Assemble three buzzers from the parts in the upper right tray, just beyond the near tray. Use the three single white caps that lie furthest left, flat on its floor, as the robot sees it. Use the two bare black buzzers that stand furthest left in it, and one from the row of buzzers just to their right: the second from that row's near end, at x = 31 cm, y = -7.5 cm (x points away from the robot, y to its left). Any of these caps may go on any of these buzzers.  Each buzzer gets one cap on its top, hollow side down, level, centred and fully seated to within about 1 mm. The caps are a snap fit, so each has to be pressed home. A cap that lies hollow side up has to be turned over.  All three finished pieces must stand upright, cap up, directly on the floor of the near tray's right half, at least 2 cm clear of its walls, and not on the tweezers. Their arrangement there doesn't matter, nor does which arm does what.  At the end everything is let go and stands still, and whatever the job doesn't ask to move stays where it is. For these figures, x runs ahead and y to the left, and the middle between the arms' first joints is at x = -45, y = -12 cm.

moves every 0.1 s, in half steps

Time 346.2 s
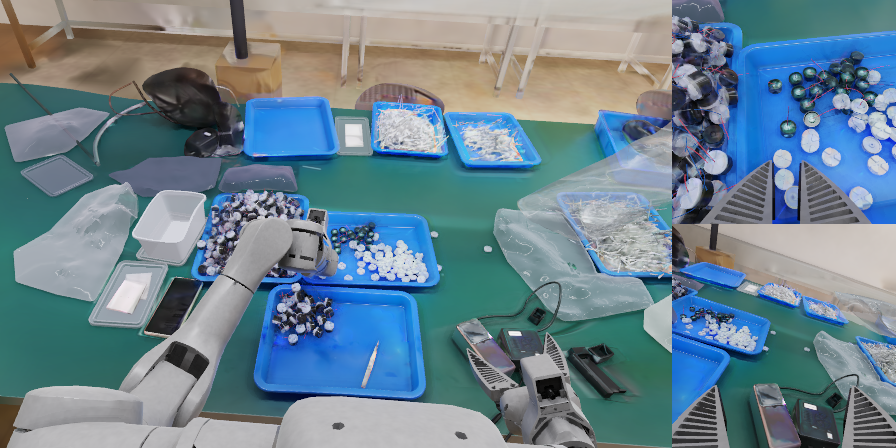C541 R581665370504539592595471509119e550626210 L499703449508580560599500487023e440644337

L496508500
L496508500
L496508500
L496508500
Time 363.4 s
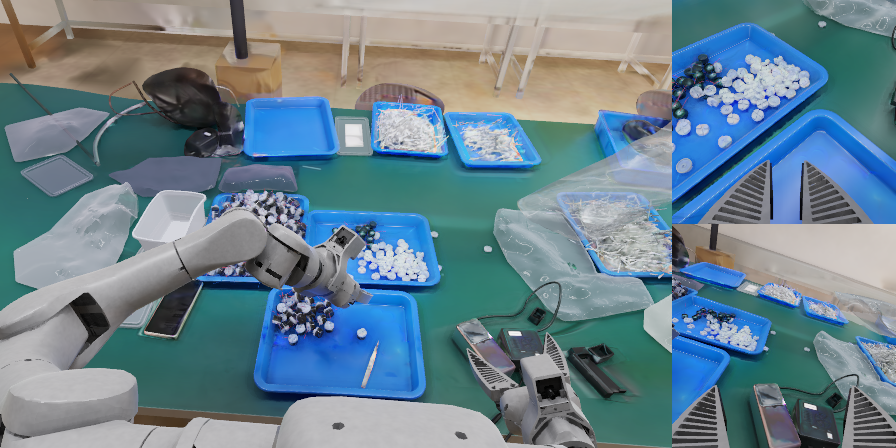C541 R581665370504539592595471509119e550626210 L522689419543578544573498432027e413615344

L508504580e525490525
L502508582504504500500e529486529
L498510584504506502500e531484531
L492508584502506502500e533480530
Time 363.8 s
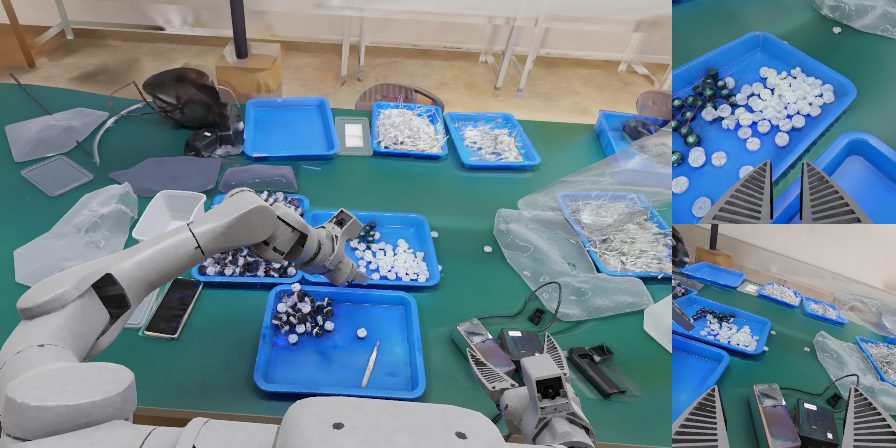C541 R581665370504539592595471509119e550626210 L522693434545578543571499429027e419612349

L486508581500508502500e535478530
L478508575498508504500e537476530
L471508565498506508500e537476528
L467510556496506510500e537474526
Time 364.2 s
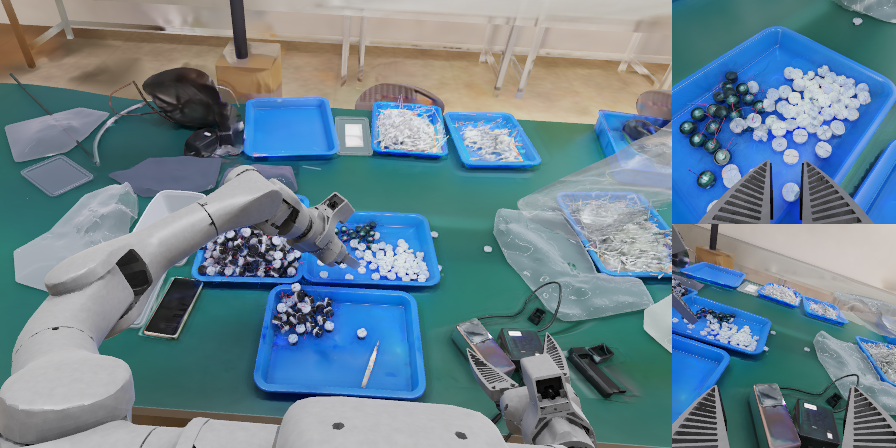C541 R581665370504539592595471509119e550626210 L517696448543581539567500425027e426608355

L460512544494508510500e537472524
L454508536494508510500e533472520
L453502532494506510500e531474519
L457500526492504510500e531476517
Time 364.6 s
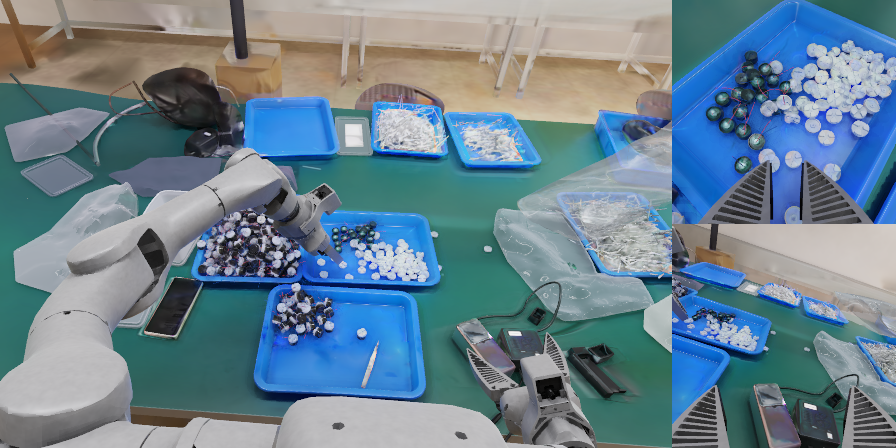C541 R581665370504539592595471509119e550626210 L507699454538587532563501422027e433603359

L463498518492502508500e527480515
L466498510494502508500e518482509
L472500505496502506500e512486505
L484498505e506492504
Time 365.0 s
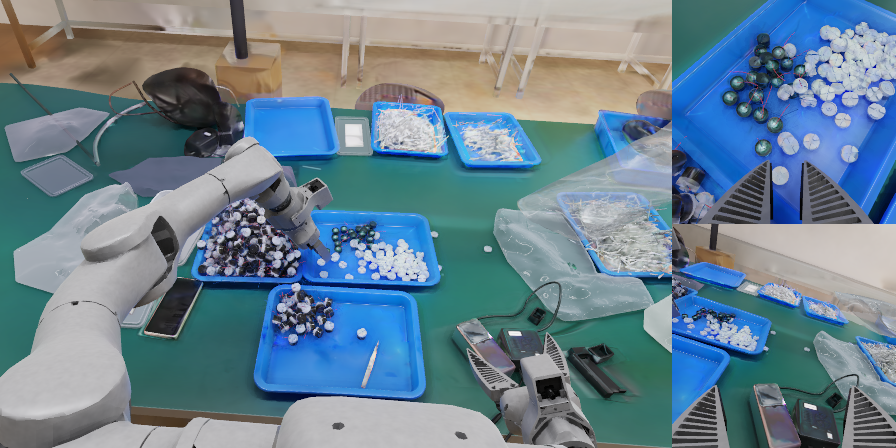C541 R581665370504539592595471509119e550626210 L501699455535590527562500422027e436599361

L494496506e504496502
L498496504
L500498504
hold
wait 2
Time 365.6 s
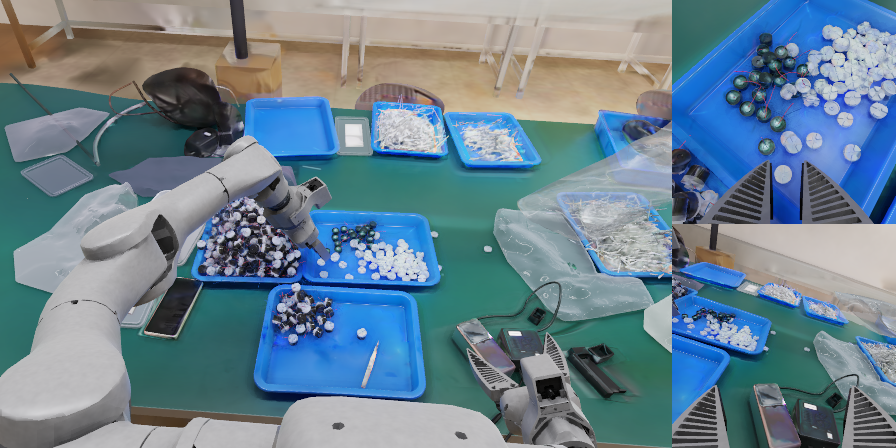C541 R581665370504539592595471509119e550626210 L500699456535590527562500422027e437599361

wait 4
L500504500
L500508502
L500512502
L500512502
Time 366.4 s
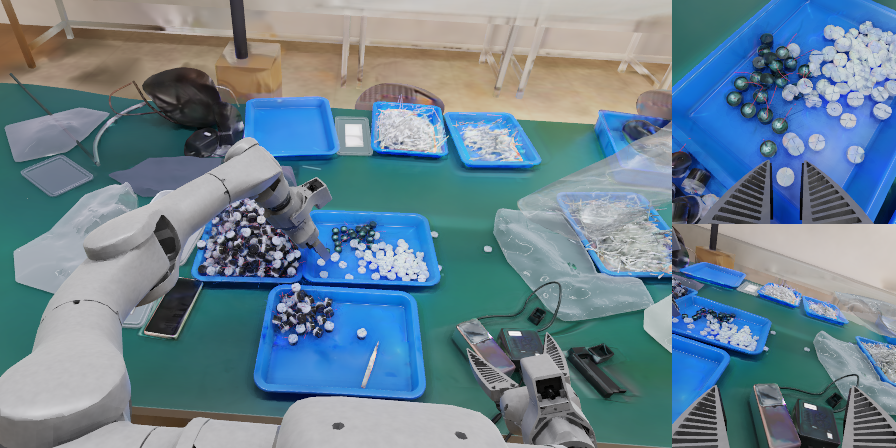C541 R581665370504539592595471509119e550626210 L500700457535590528562501421027e437599361

L500512500
L500512500
L500514500
L500512500
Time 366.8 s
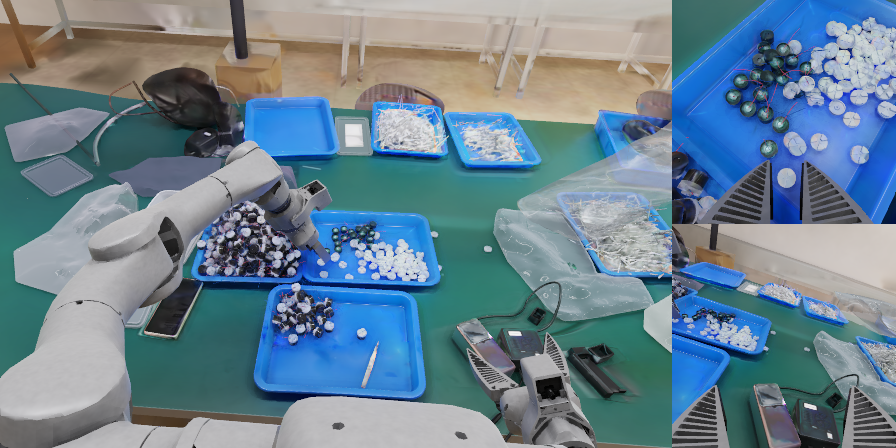C541 R581665370504539592595471509119e550626210 L500702457535590528562501421027e439600361

L500512500
L500512500
L500510500
L500510500
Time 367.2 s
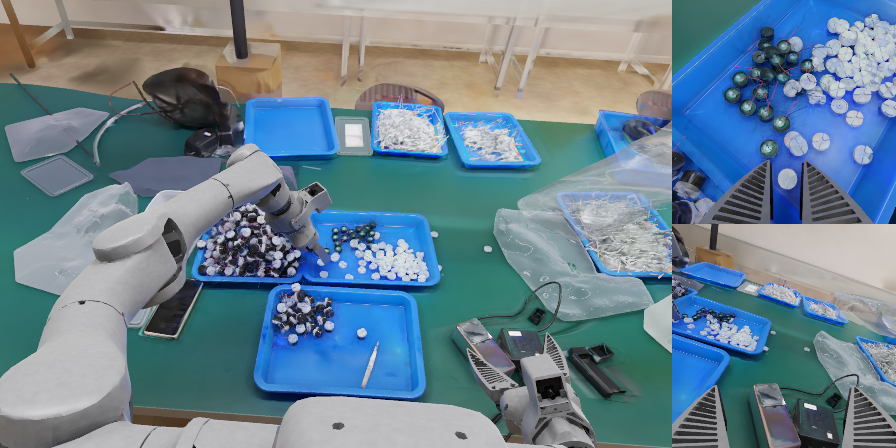C541 R581665370504539592595471509119e550626210 L500704457535590528562501421027e440600361

L500510498
L500510498
L500510498
L500508498
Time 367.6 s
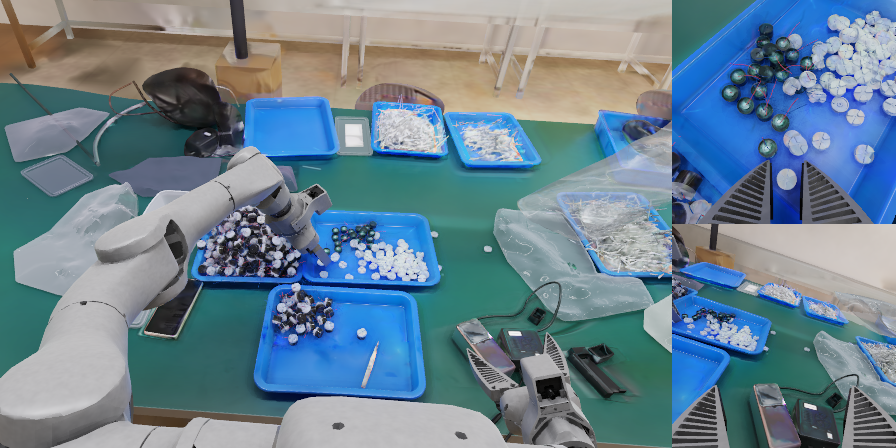C541 R581665370504539592595471509119e550626210 L501705457535590528562500421027e440601362

L498508500
L498508500
L500508498
L500500500
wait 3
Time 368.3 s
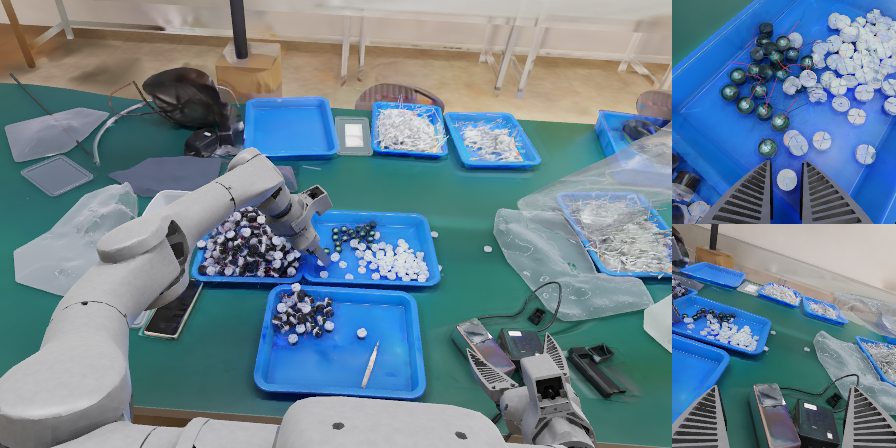C541 R581665370504539592595471509119e550626210 L501705457535590528562500421027e441601362

L498502500500500500482
L500500500500500500482
L500500500500500500494
L500500500500500500494
L500500500500500500494
hold
L500474500
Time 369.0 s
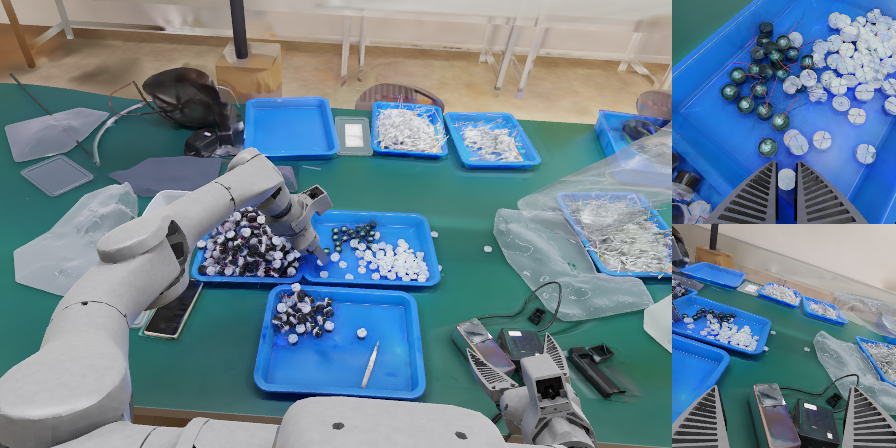C541 R581665370504539592595471509119e550626210 L501705457535590528561501421016e440601362

L500448500
L496456506500496500490
L496480510500494500490
L498494508500494500504
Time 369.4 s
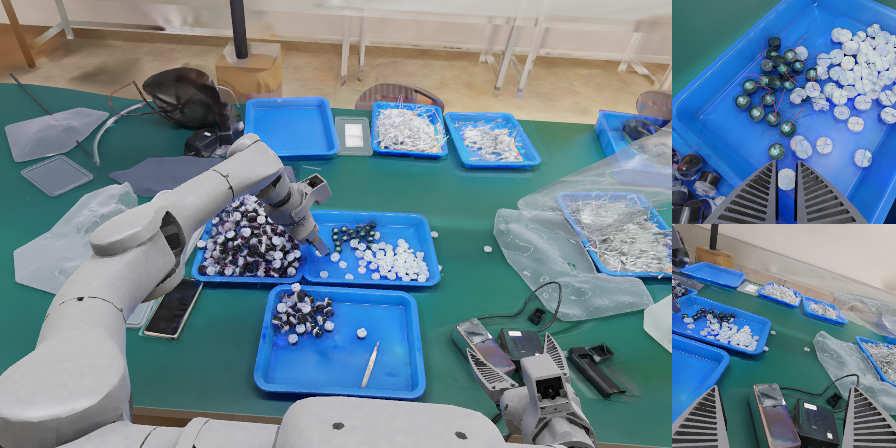C541 R581665370504539592595471509119e550626210 L500699459533590529563502422016e439598362

L496490510498492498500
L495488512498490498490
L498490508498494498490
L502496502500498500504
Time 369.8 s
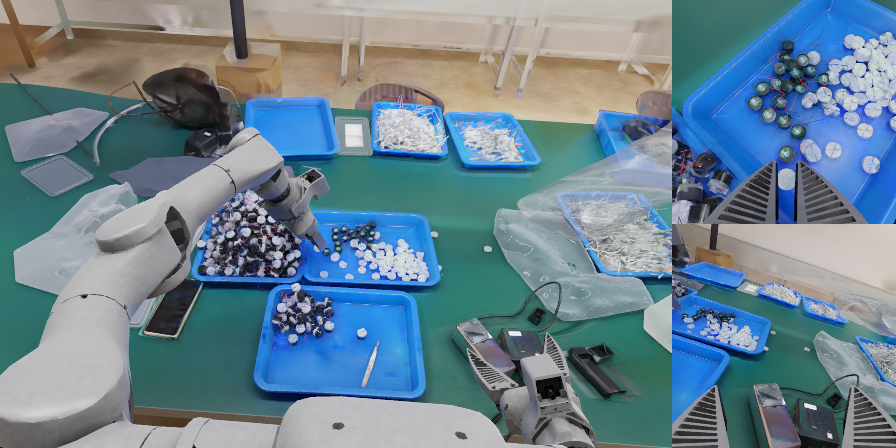C541 R581665370504539592595471509119e550626210 L498697461532590530567501425016e441597362

L504498498
L504500498500498498490
L502502496
L502502496498500500504
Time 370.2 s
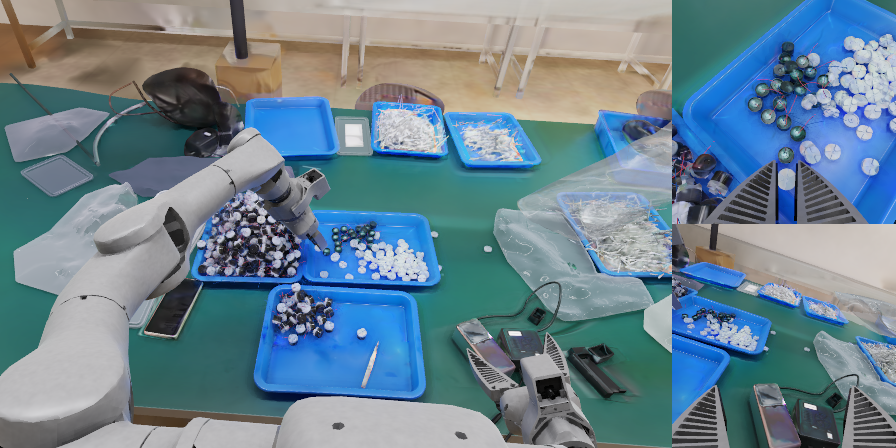C541 R581665370504539592595471509119e550626210 L499697461532590530567501426016e440597362

hold
L502498502500500500490
hold
L500500500500500500504
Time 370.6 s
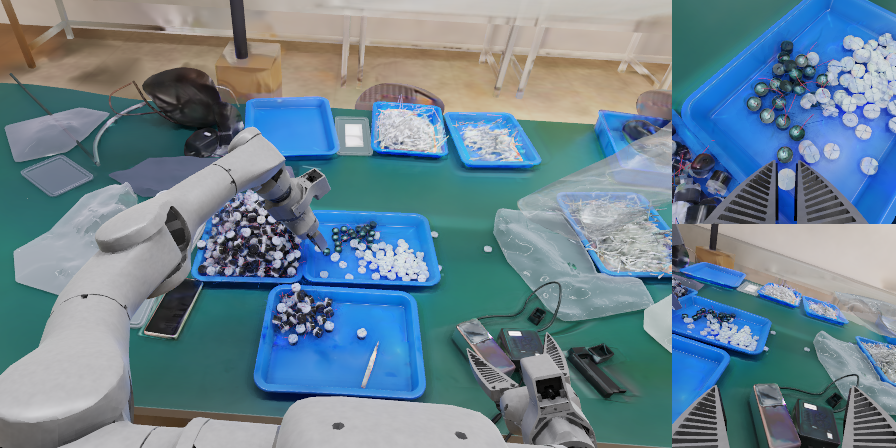C541 R581665370504539592595471509119e550626210 L499697461532590530567501426016e441597362

hold
L500500500500500500490
L502500504
L506500506500500500504
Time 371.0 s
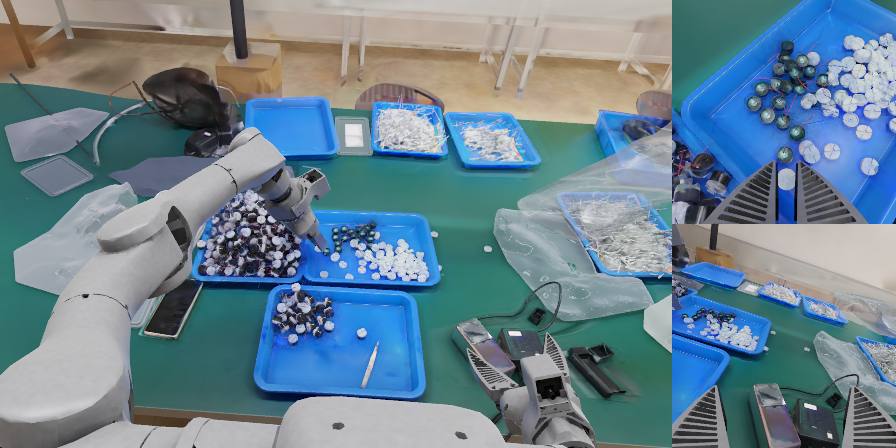C541 R581665370504539592595471509119e550626210 L499697461532590530567500426016e442597363

L508500508
L506500508500500500490
L506500510
L506498510502502500504
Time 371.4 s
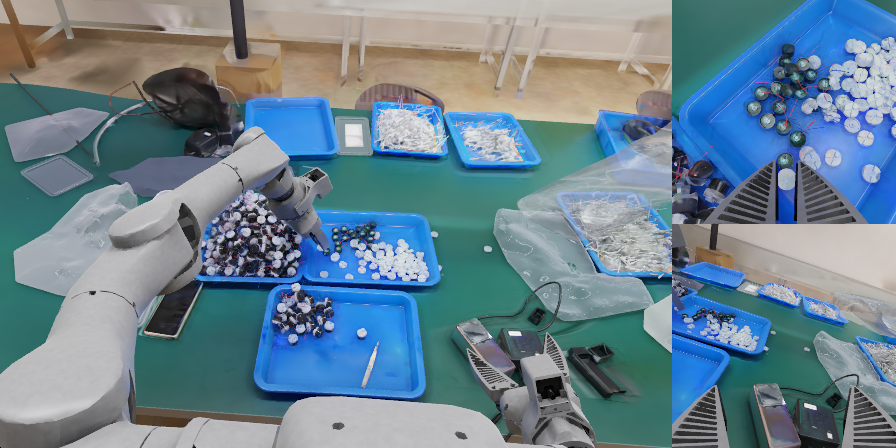C541 R581665370504539592595471509119e550626210 L500697462532590530567500426016e445596363

L508498510
L506500508500500502490
L506498508
L508498508500502500504
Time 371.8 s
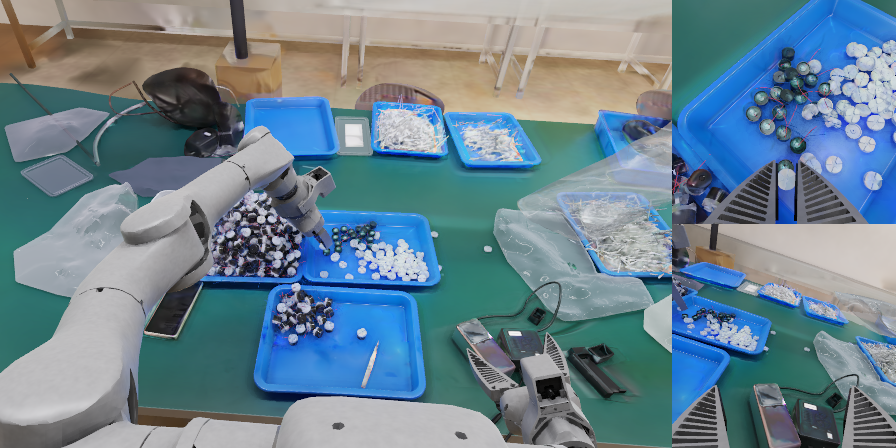C541 R581665370504539592595471509119e550626210 L502698464532590529567500426016e449595364

L508498510
L506498510502500500490
L506502508e514498501
L504506504500500500504
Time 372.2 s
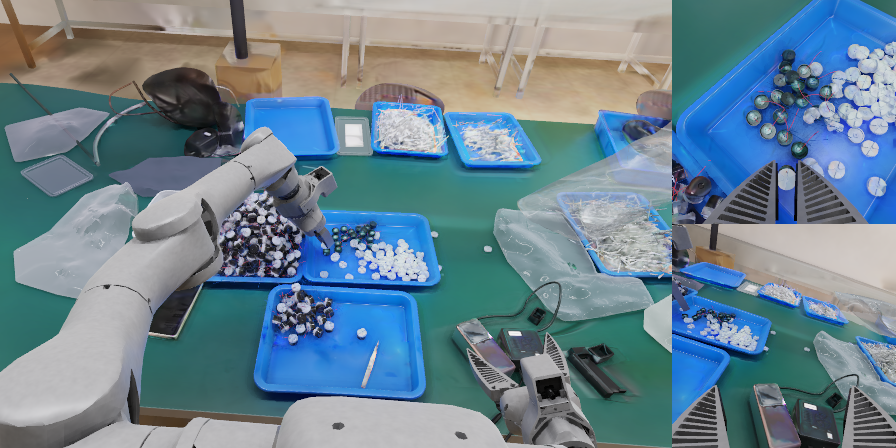C541 R581665370504539592595471509119e550626210 L502698465532590530567501426016e453594364

L506506506
L508504504500500500490
L504504504e508504500
L500506502502502500504
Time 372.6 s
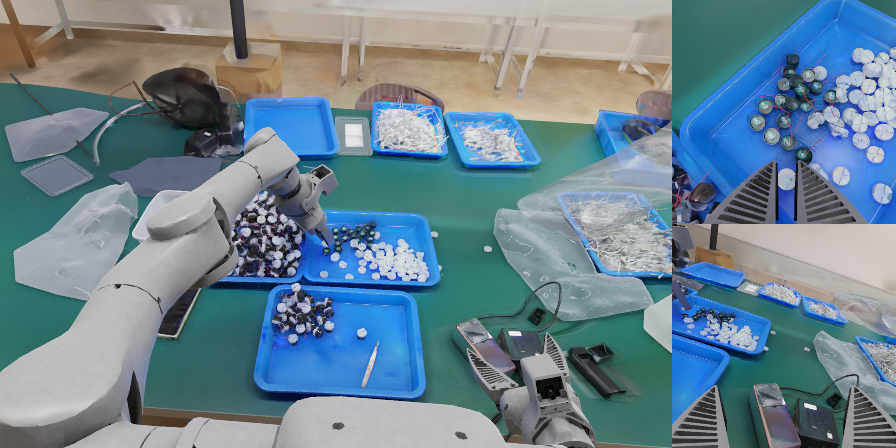C541 R581665370504539592595471509119e550626210 L503699466532590530567501426016e457593364

L504520492
L496516498500500502490e516494501
L498510502e522490501
L500498508502500500504
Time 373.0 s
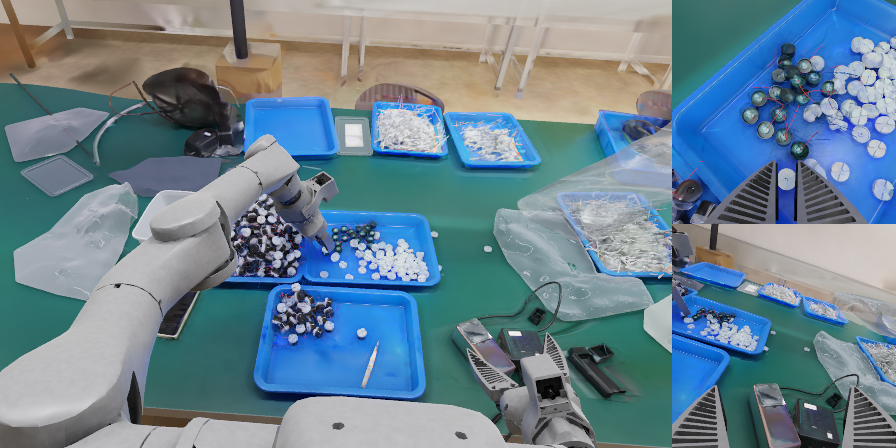C541 R581665370504539592595471509119e550626210 L503702465532590530567501426016e458594364

L502502504
L500504500500500500490
L498506500
L498508502500500500504
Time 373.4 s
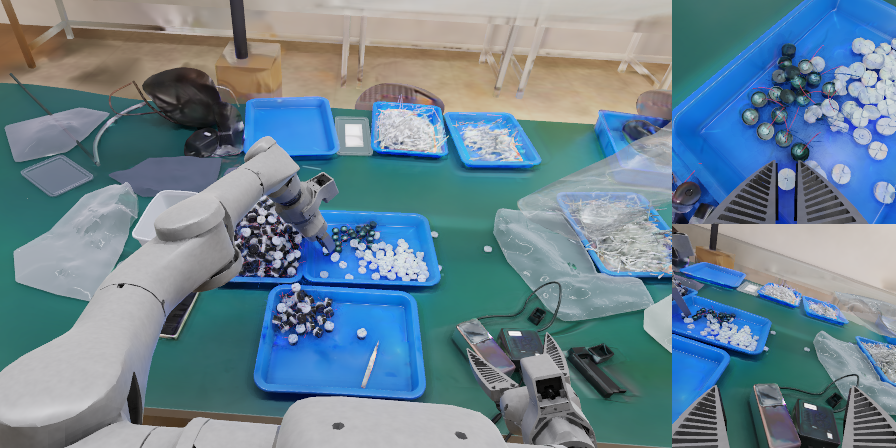C541 R581665370504539592595471509119e550626210 L503703466532590530567500426016e460594364

L500510500
L500500500500500500490
L500500500
L500500500500500500504
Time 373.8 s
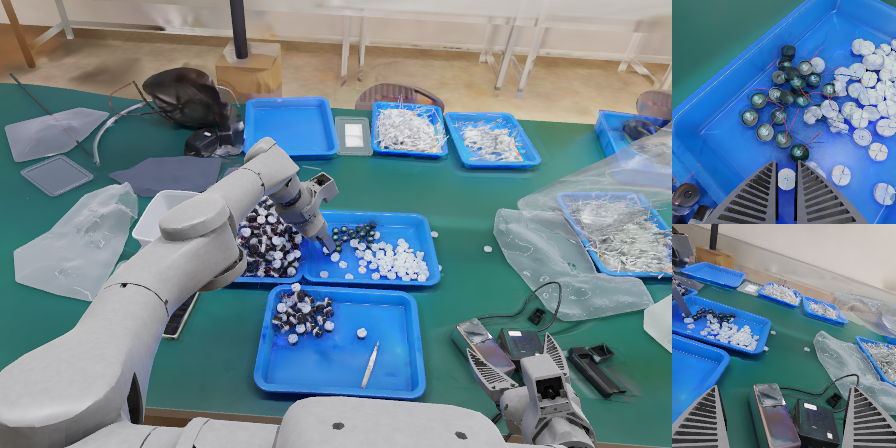C541 R581665370504539592595471509119e550626210 L504703466533590530567500426016e461594364

hold
L498492500500500500490
L498486500
L496468496500500500504
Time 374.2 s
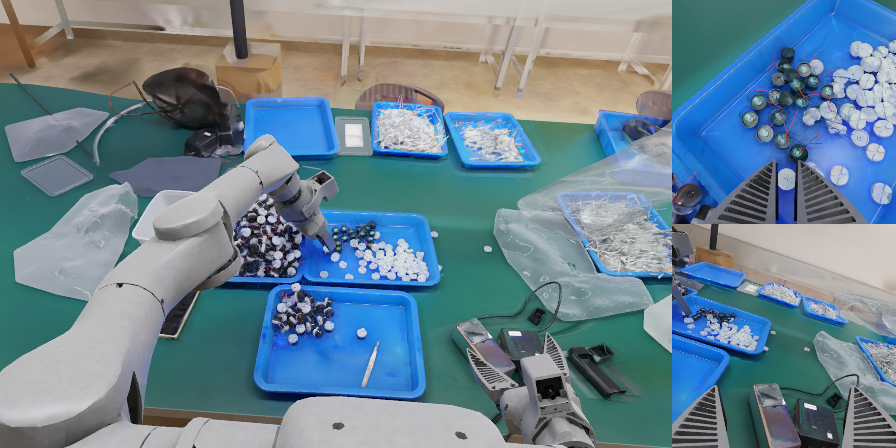C541 R581665370504539592595471509119e550626210 L504700465533590530567500426016e457594364

L495456488
L488452467500498500490
L483456445
L475464433498500502504
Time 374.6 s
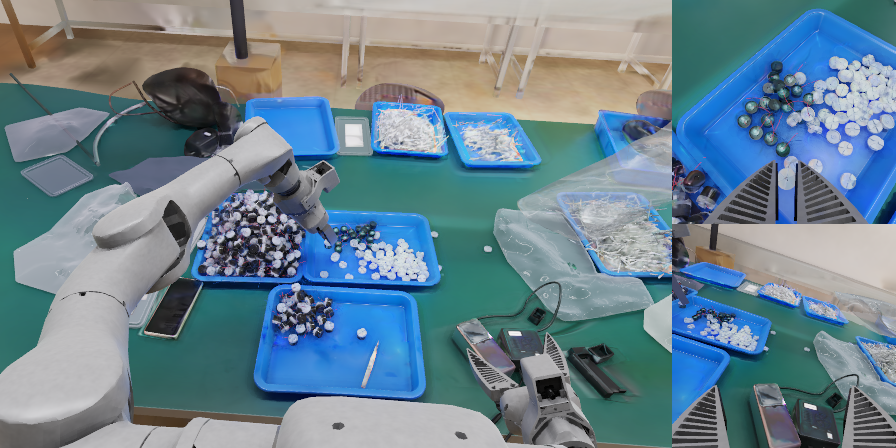C541 R581665370504539592595471509119e550626210 L504690458533589531567500426016e439595362

L475468433
L484482459498500502490
L489502482
L498504494500500500504
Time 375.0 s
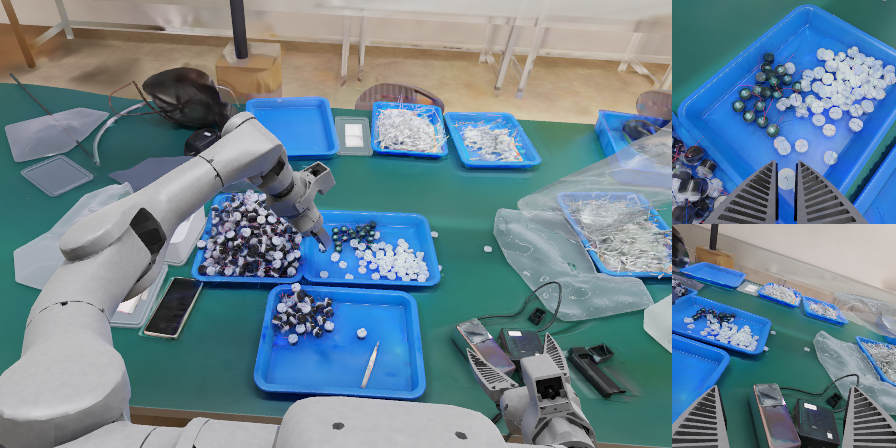C541 R581665370504539592595471509119e550626210 L501686452533590530567500426016e431597359

L500502496
L500502496
L500502498498500500490
hold
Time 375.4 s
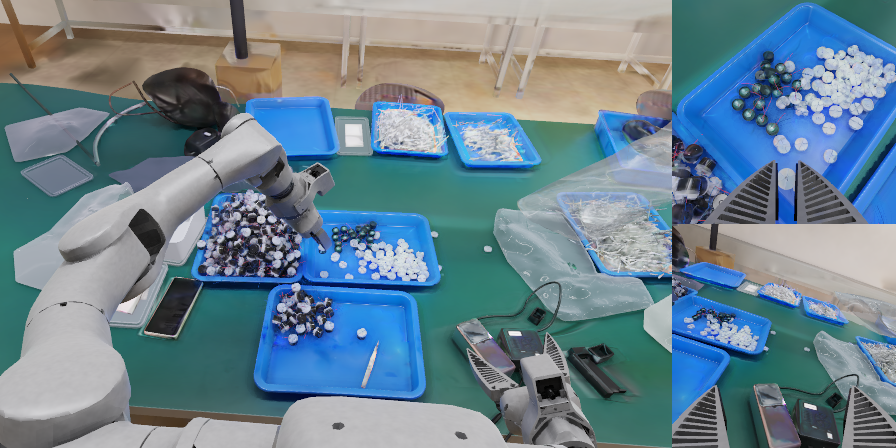C541 R581665370504539592595471509119e550626210 L501687452532590530567500426016e431597359

L500498500500500500504
hold
hold
L500500500500500500490
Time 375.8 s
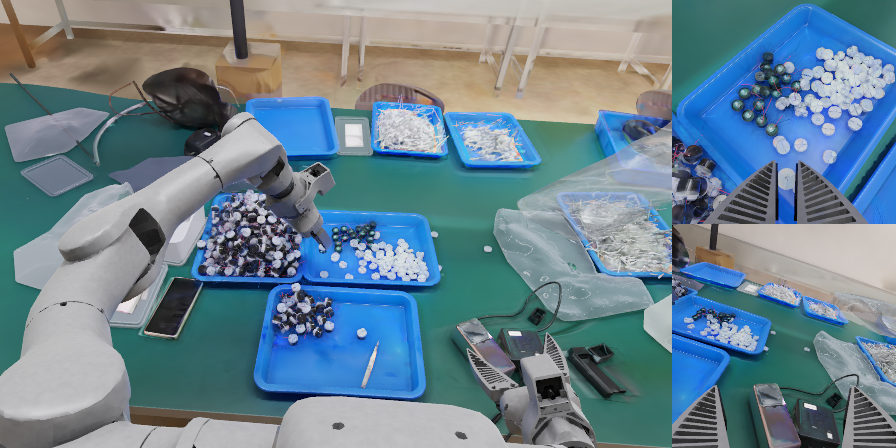C541 R581665370504539592595471509119e550626210 L501687452533590530567500426016e431597359

hold
L504500498500500500504e498500500
L516500495502502500500e498498500
L532498492506506500500e496496498
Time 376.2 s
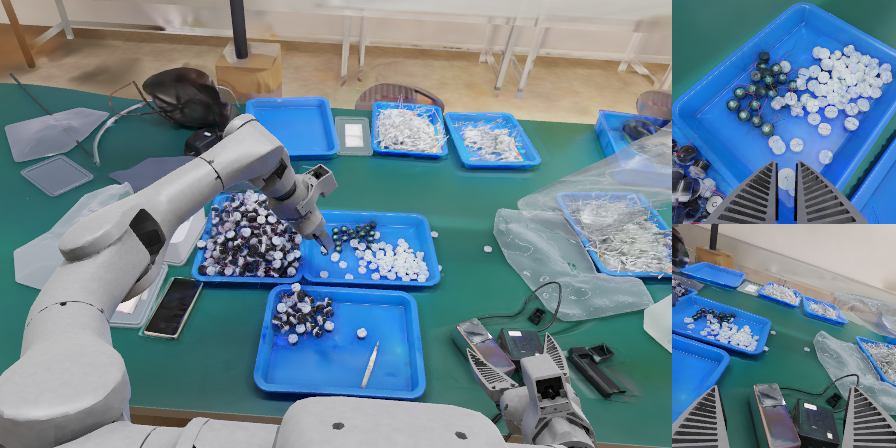C541 R581665370504539592595471509119e550626210 L503687450533590530567501425016e431597359

L546494490510510500490e494492498
L555492483512510497490e492490498
L561494473512510497504e490488498
L560498461510508498500e492488498
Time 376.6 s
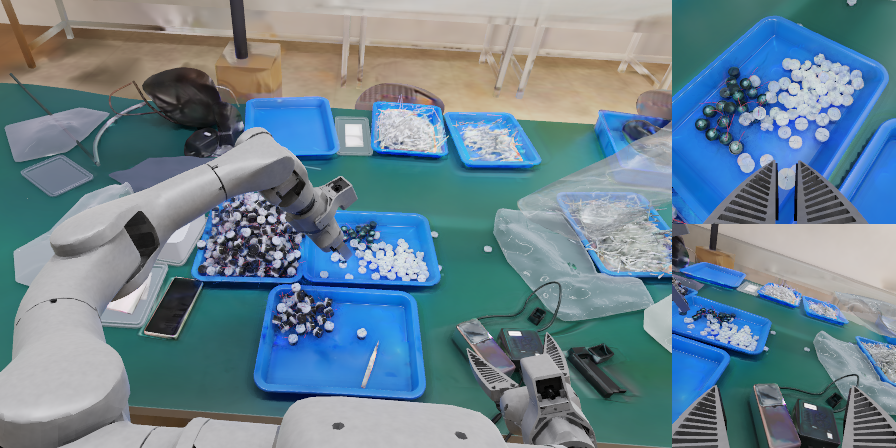C541 R581665370504539592595471509119e550626210 L515688444536587533562505421016e429595359

L558502449506506498490e492488498
L549508440e492488498
L541514432500500498504e490488498
L529518429498498498500e490488496
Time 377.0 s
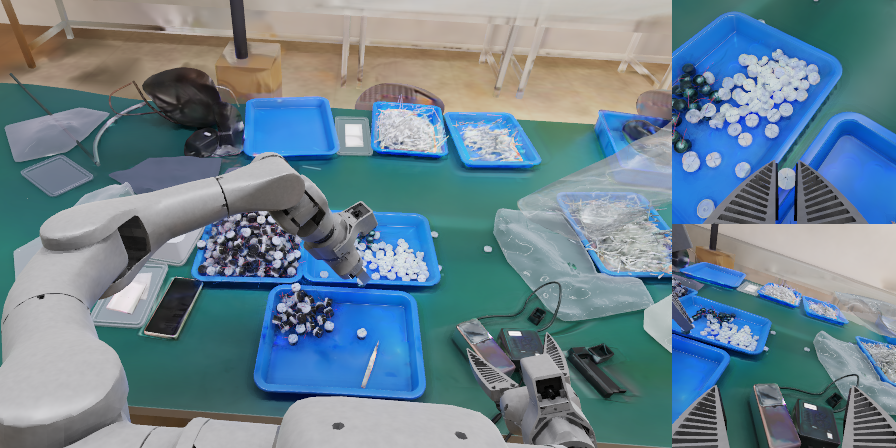C541 R581665370504539592595471509119e550626210 L524692429537587532561504421016e428593359

L515518431496496500490e490488496
L505518436494494502490e492490496
L497516444494494502504e492492498
L496512456496496502500e494494498
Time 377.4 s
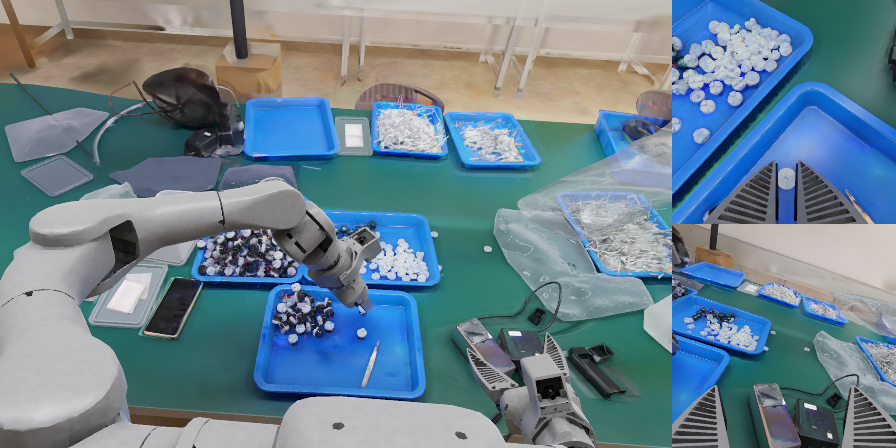C541 R581665370504539592595471509119e550626210 L524697415534590529563501423016e426592358

L497504476498496502490e496496498
L502500494e498498500
L502498502500500498504
L504498502
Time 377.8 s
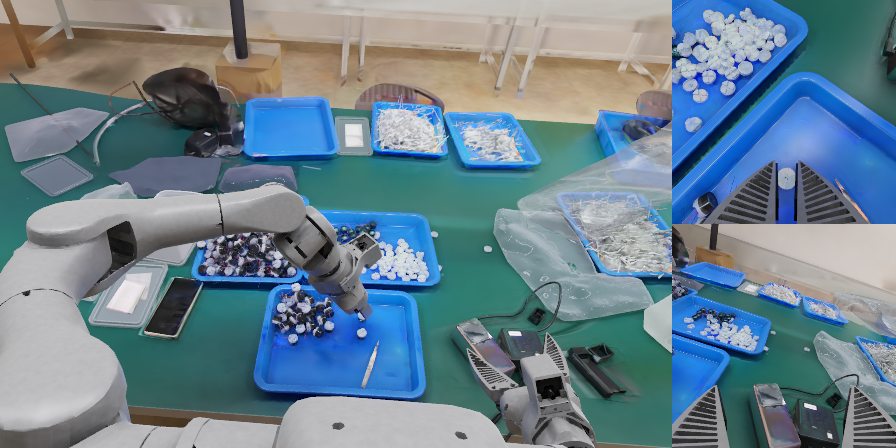C541 R581665370504539592595471509119e550626210 L524698412533590528564500423016e426592358

L500498506502500500490
L500498508
L500498508502500500504
L502498506
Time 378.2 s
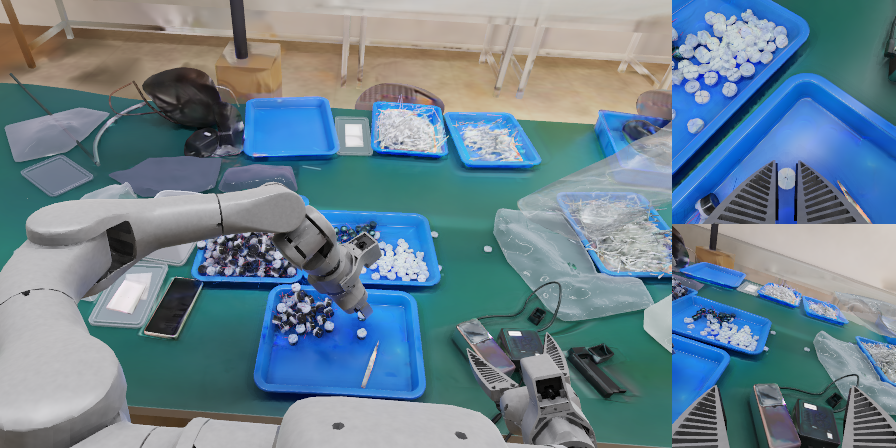C541 R581665370504539592595471509119e550626210 L524698413533590528564500423016e426592358

hold
L500500500500500500490
L500500500
L500500500500500500504
